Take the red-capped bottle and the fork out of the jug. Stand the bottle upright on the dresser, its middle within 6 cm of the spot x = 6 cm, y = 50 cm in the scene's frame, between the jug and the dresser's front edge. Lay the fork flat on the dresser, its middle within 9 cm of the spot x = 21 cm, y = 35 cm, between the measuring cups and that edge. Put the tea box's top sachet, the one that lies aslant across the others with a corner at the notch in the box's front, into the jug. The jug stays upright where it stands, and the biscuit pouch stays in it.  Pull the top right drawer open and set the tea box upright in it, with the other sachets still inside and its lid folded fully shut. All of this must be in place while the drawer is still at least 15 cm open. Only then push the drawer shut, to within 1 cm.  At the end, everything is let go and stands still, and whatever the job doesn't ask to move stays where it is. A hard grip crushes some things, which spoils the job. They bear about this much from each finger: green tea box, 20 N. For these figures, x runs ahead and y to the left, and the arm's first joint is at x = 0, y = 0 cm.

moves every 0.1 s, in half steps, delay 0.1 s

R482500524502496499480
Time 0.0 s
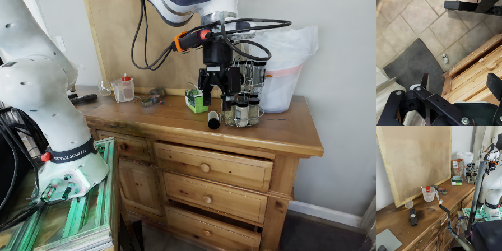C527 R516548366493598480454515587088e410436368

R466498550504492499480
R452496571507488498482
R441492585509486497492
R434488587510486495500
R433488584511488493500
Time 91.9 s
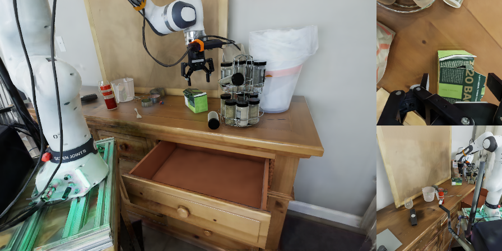C527 R509555460504600493407501464088e426441391

R504496493
R503498497
hold
hold
hold
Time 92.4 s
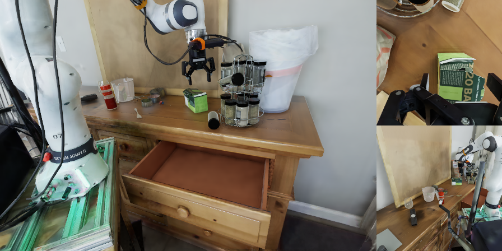C527 R510555459503600491407500464088e426441391

hold
hold
hold
R499524498
R500548494502498501500
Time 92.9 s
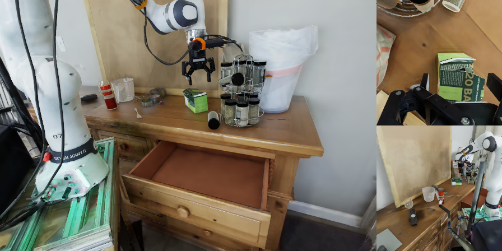C527 R510555459503600491407500464088e427441391

R499546496
R499556496
R499556498
R496554499505500497500
R496540499507500498500
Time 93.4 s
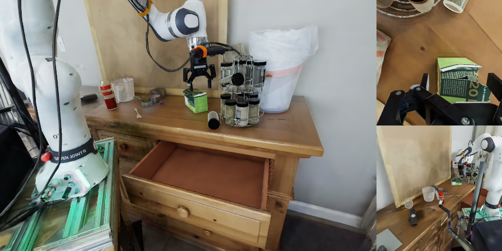C527 R510562458502599489407498463088e429442394

R494534498507500498500
R494530498507500498500
R494528500507500498500
R494528500507500498500
R494526500
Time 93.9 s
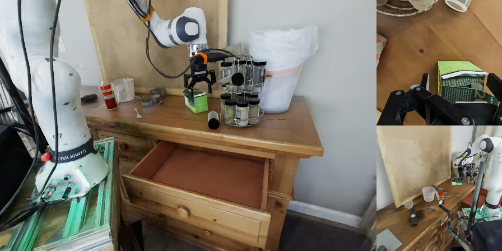C527 R511568457503599490408499462088e431444396

R494526500
R494526500
R494520500
R494514500
R494510500506502500500
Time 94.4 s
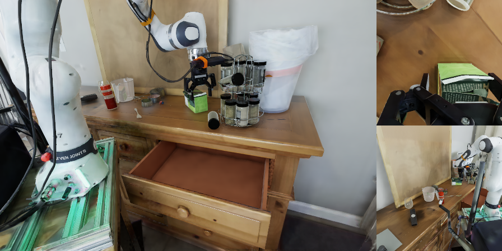C527 R511572457503599490408499461088e432444397

R493506502506502500500
R491504502
R494502500
R494498500
R496496499
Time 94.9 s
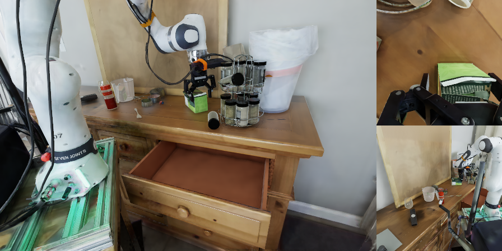C527 R510574457503600492407500462088e432444397

R496494499
R496494499
R498494499
R498496499
hold
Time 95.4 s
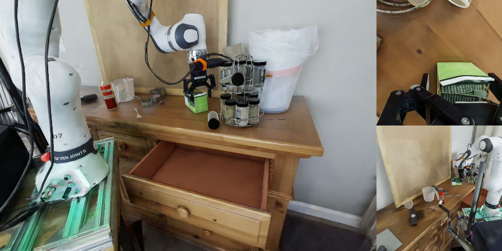C527 R510573457503600493407500462088e431444396

hold
hold
hold
R500502500498500499483
R500502500498500499483
R500502500498500499485
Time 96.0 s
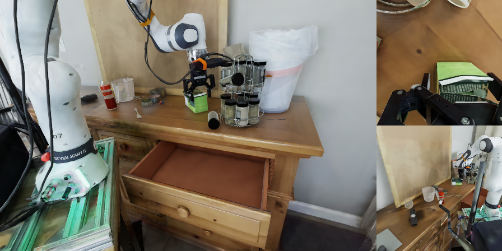C527 R510573457503600493407500462081e431444396

R500502500498500499495
hold
hold
hold
hold
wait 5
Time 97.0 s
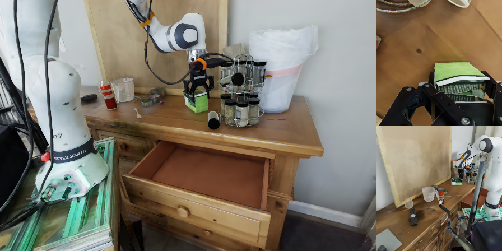C527 R510573457504600492408500462071e431444396

hold
hold
R501500498500502500505
R501500498500502500505
R502500501500500500505
R502500501
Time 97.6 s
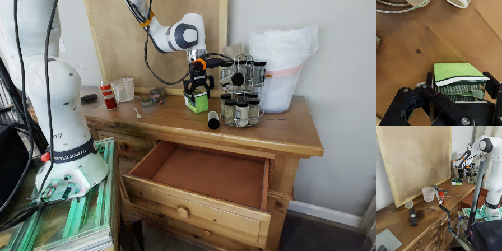C527 R510573457503600492407500462076e431444396

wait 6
R502498501500500500493
R502498501500500500493
R502498501500500500494
hold
hold
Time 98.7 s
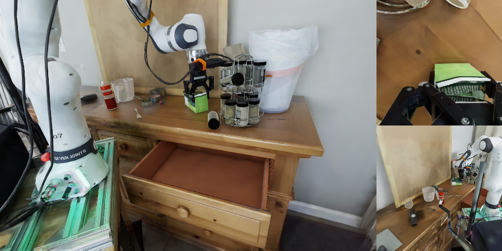C527 R510573457504600492407500462070e431444396

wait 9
R496468501
R492434500
R487404500
R482384497
R483410495
R485446493
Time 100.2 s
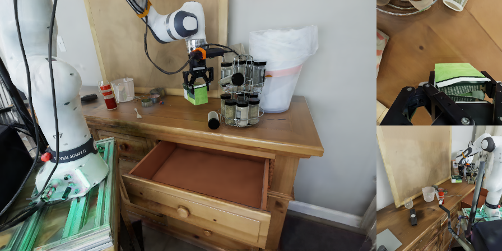C527 R510563458503600491408499462070e428442393

R490480493
R492500493
R493504494
R493504496
R493504496
R495504496
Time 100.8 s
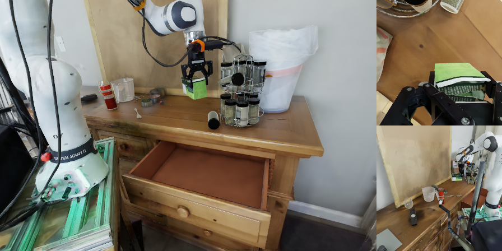C527 R509556457503600492408500462070e426440390

R496500499
hold
hold
hold
hold
hold
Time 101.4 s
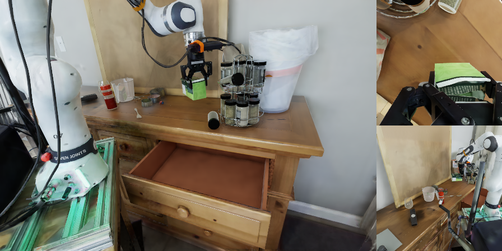C527 R508557457503600491407499462070e425440390

hold
hold
hold
hold
hold
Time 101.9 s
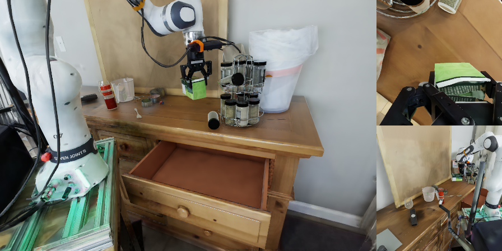C527 R508556457503600492407500462070e425440389

hold
hold
R489500474500508500500
R476500447500516500500
R467498423502522501500
R460494411502526501500
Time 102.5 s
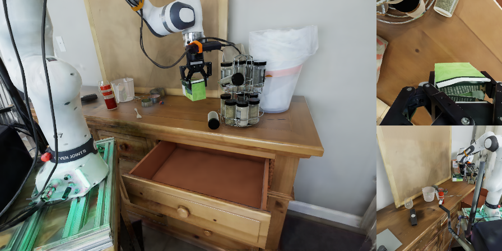C527 R507557453503600491406500467070e424440387

R457492406502528499500
R460492404502528499500
R462494403502528499500
R467494402502530499500
R471494402502528499500
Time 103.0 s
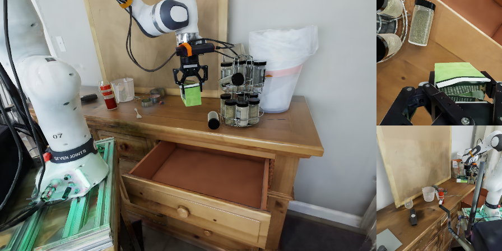C527 R500557436501600490401499484070e417437375

R475494403502528499500
R479494404502524499500
R483494403502522499500
R487496402502522499500
R490496401501522498500
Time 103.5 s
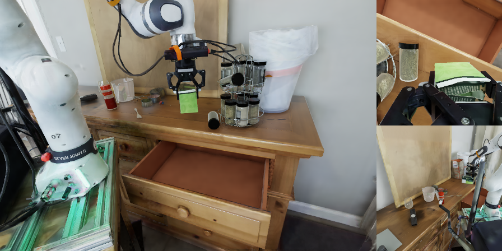C527 R496557419499600491400499500070e409436364

R494496400501522498500
R498496401501522498500
R501496400501522498500
R505496401501522498500
R507496400501522498500
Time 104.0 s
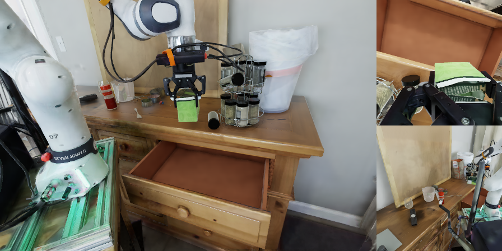C527 R495558402498600491401499512070e403437358

R507496400501520498500
R509498400501520498500
R509498400501520498500
R507514406501520498500
R506528410501518498500
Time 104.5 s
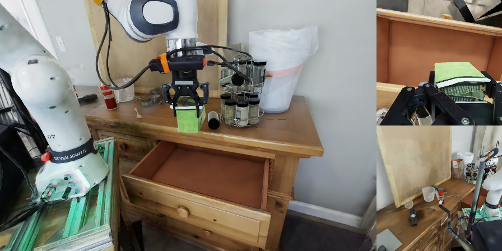C527 R496559383497600492404500527070e397438354

R502552430500514500500
R500570446500510500500
R501584461498506501500
R503594468496504501500
R509598471495504503500
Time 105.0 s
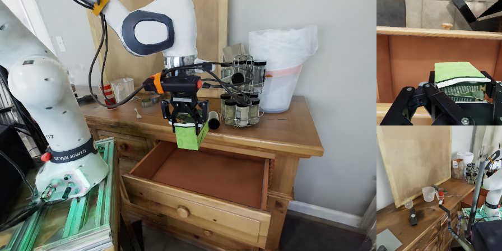C527 R494570374498600494406500535070e400438355

R510600474495502503500
R514602475495502503500
R515602479
R513604483
R515606484
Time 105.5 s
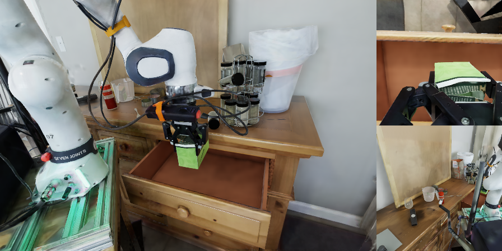C527 R494587372499600494407501537070e416437364

R515608484494498505500
R516610482494498505500
R517610484493496502500
R522612488493496502500
R524614490495496503500
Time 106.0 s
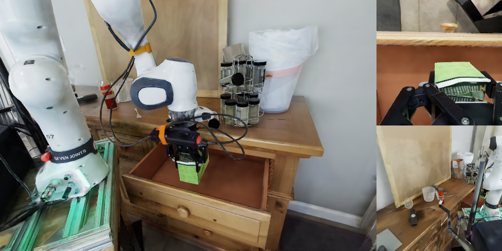C527 R493603372498600494407501538070e435441377

R525616493496498505500
R525612495
R522602496
R521590498
R519568499
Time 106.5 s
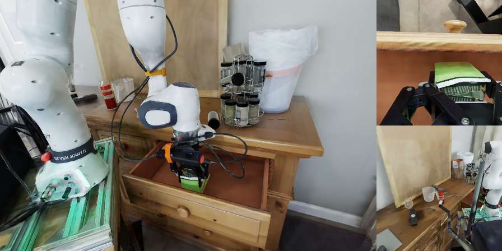C527 R494619372498600492407501537070e454453383

R517558499
R515550498
R513546498
R511544497
R511542497
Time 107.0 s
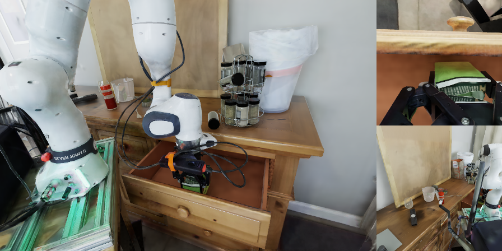C527 R495628373498600491407501537070e463460384

R511540499
R511540499
R511540499
R511534499
R509528498
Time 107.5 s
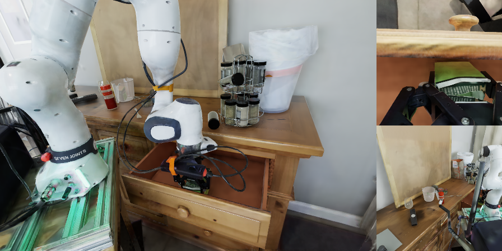C527 R495632372498600491407501536070e466464385

R509522498
R508518500
R508518500
R508518500
R507516498
